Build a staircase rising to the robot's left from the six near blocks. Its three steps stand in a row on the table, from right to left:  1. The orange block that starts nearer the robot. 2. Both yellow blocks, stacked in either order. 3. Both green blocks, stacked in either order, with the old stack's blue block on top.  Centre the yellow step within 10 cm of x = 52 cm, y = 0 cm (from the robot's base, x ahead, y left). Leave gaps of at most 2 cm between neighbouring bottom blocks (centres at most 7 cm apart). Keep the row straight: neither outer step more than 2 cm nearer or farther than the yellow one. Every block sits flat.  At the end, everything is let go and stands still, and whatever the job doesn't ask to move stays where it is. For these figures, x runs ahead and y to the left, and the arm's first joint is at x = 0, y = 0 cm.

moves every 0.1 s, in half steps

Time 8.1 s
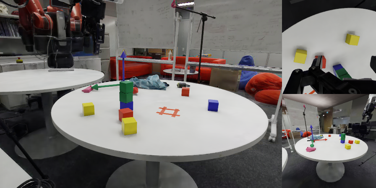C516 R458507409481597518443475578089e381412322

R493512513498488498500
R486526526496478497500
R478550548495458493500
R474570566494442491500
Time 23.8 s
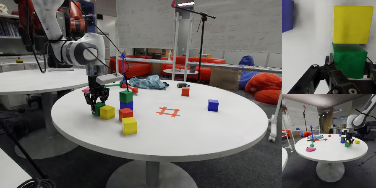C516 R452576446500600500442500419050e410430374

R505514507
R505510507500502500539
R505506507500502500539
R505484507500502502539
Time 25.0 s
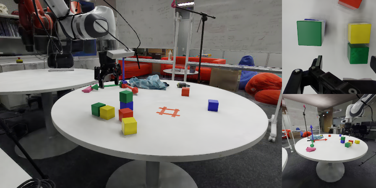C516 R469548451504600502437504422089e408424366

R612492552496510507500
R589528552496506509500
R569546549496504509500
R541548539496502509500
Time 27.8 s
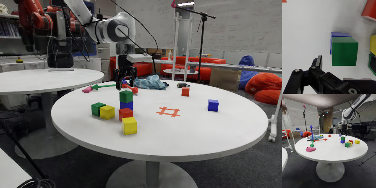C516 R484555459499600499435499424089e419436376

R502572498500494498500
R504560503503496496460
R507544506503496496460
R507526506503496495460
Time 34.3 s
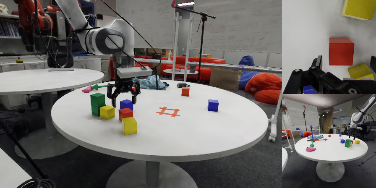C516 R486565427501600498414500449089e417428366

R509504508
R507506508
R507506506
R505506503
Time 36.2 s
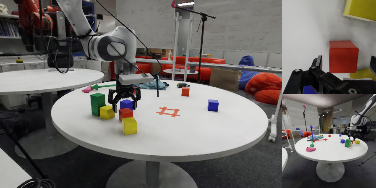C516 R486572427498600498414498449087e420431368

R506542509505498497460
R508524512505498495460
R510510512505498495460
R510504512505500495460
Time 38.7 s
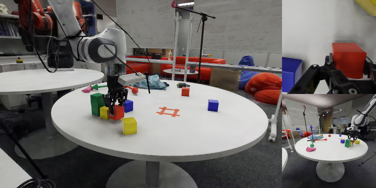C516 R477572428500600500443500418051e418428366

hold
R502504502
R502504502
R504504503
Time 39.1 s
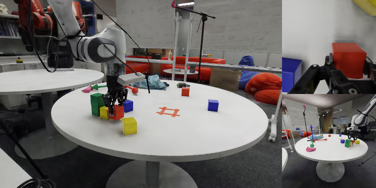C516 R477572428500600500442500419051e418428366

R504504503
R504504503
R504504503
R504504503
R504504503
R505516505
R509528508
R509530508
R507528506
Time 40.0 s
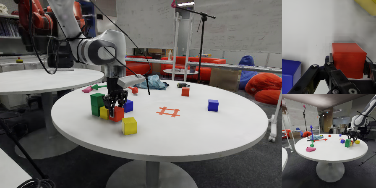C516 R477575428500600500442500419051e419429366

R507520506
R507510506
R507504506500500500538
R505500503500500500538
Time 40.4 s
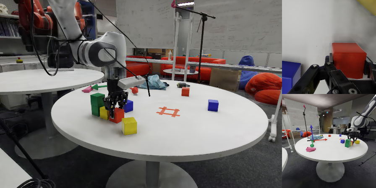C516 R477576428500600500442500419054e419430367

R505478503500500500538
R505456503500500500531
R514432481498522500522
R522416456498544502514
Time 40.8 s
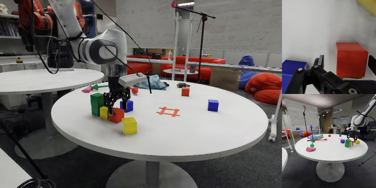C516 R479572429502600501438502422086e418429366

R536420418497566504505
R543432391497578504500
R539456384499580506500
R532476386500576508500
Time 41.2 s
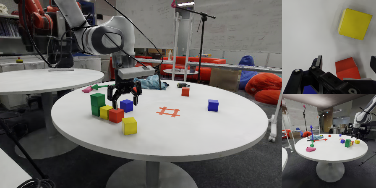C516 R489563416504600500414503450089e416425360

R520494406500554508500
R512506425500532508500
R500512453501516506500
R493516474501508506500
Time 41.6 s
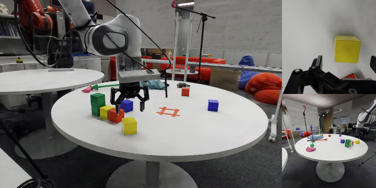C516 R494564404502600499406501465089e416424357

R490512490503504505500
R490508498
R492506500
R494504501
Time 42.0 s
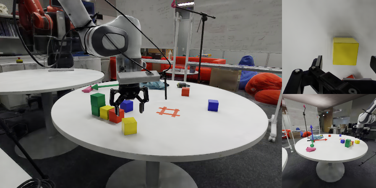C516 R493565404501600499406501467089e417424357

R494504501
R494504501
R496504499
hold
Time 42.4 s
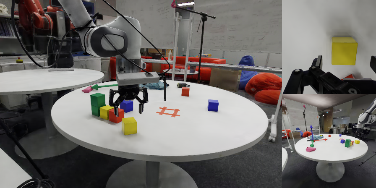C516 R492566403500600500405500468089e417424357

hold
hold
hold
hold
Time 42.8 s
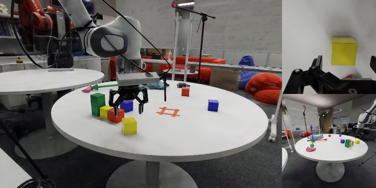C516 R492566403500600500406500467089e417424357

hold
R500524502
R500548502500502500500
R500562502
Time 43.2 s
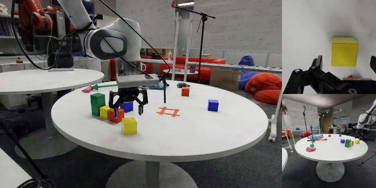C516 R492568404500600501406501467089e418425358

R500570500
R502554500498502502460
R504536501498500500460
R507514504500500500460
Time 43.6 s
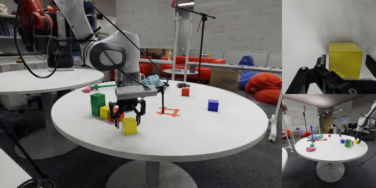C516 R491577403500600500405500468071e422428361

R509502506500500500460
R509496508500500500460
R509496506500500500460
R505472505500498500460
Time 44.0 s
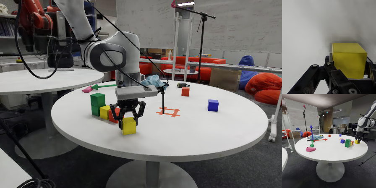C516 R492577403500600500405500468051e422428361

R505446505500496500460
R493408515500480502460
R479376524498466502490
R450368555498452502490
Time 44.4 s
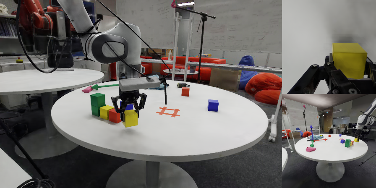C516 R492568407501600502409502458051e418426359

R426374578496444501490
R402412598496438501490
R391446610494436501490
R395486599494440501490
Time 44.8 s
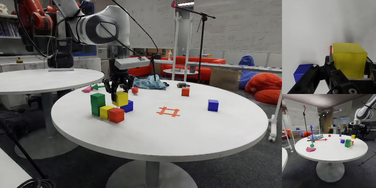C516 R479555424501600503426503433051e410421357

R406510587492446500490
R428524560492462500490
R448532544492476500490
R470530526494488499490
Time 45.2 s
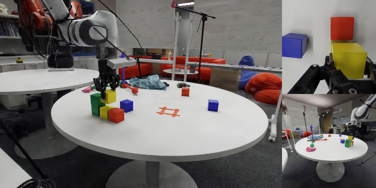C516 R466558435499600502440501420051e408422360

R484524517494494499490
R498514510
R505506507
R507502504
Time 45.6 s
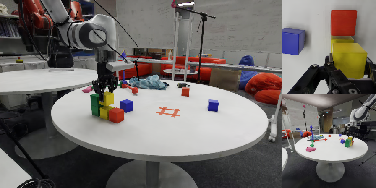C516 R465560437498600501441500419051e409423362

R505500503
R504500501
R504500501
hold
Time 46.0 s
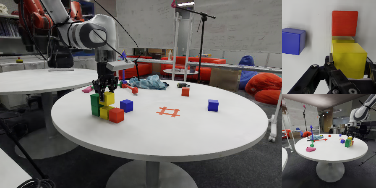C516 R465560437499600501442500419051e409423363

hold
hold
hold
R503500496
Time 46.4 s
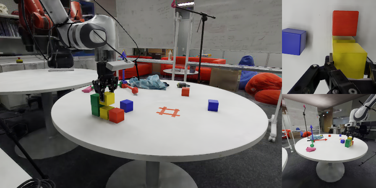C516 R465560437500600500441500419051e409423363

hold
hold
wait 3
R498510502
R497520504
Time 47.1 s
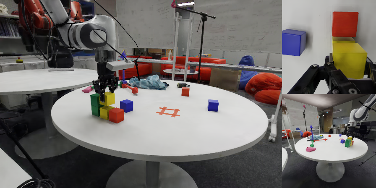C516 R465561437500600500441500419051e409423363

R499526504
R501530504
R503526505
R505520505
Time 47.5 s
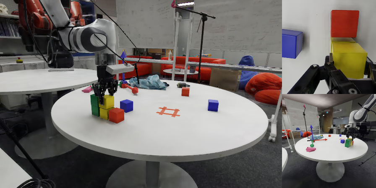C516 R464564437499600498441498419051e410424365

R505512505
R505506505
R505504505503500496538
R503500505503500496538
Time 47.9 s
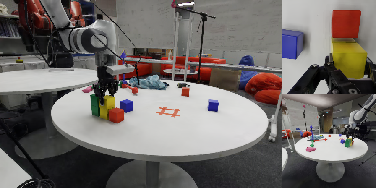C516 R465565437499600499441499419054e411425365

R504480503502500498538
R500458500502500498531
R510426510502504500522
R517396518500508500514
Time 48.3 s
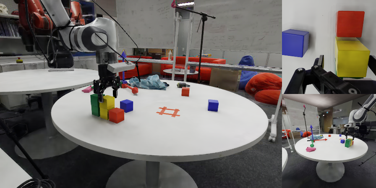C516 R467561439501600500441501419086e410424365

R540398541500512502505
R560410564500514502500
R573462581499514504500
R581510591497516505500
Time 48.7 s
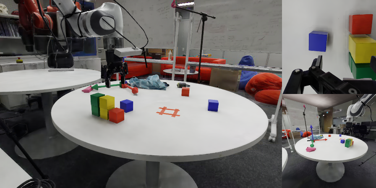C516 R476547448503600502436503423089e411425365

R569564582496514507500
R558598572496514507500
R537602549496510507500
R524590534497506505500
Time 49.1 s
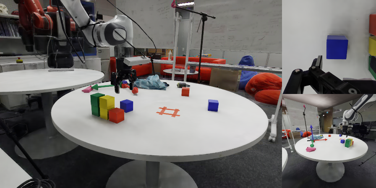C516 R484559457501600500431500428089e419435375

R513560523
R508536518
R505514513
R504502509
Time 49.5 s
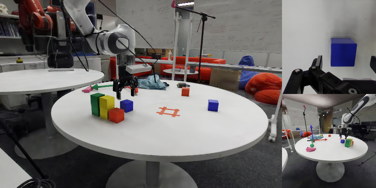C516 R485566458500600499431499428089e422440378

R503496507
R501496504
R499498504
hold
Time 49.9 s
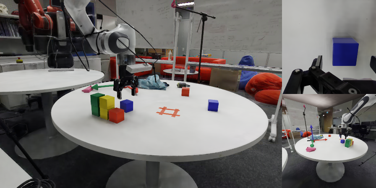C516 R485566459500600500431500428089e422440379

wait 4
R496524499
R496548499
R495564497
R495570497
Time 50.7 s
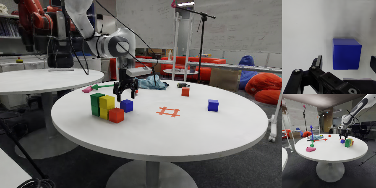C516 R485571459500600500430500428089e423442380

R496554497500498500460
R498534498500498500460
R500512498500498500460
R502500500500498500460
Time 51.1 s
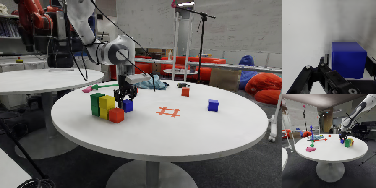C516 R484577459500600500430500428062e425446382

R502496500500498498460
R502496500500498500460
R500468498500498500460
R500440498500498500460
